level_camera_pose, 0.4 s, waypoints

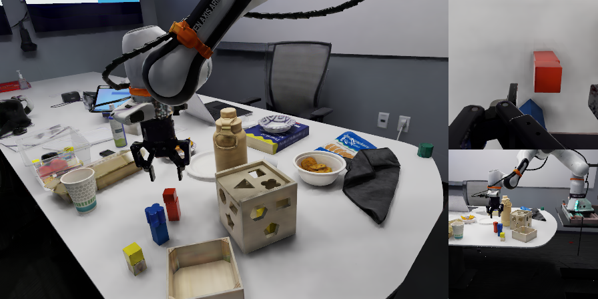R -174 354 622, -1 100 2, 100 1 -4, 67. Camera 481, -3 42 91, 100 8 0
R457589406499600502600501496067

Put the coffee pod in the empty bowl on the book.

R458578435503600499588497452066
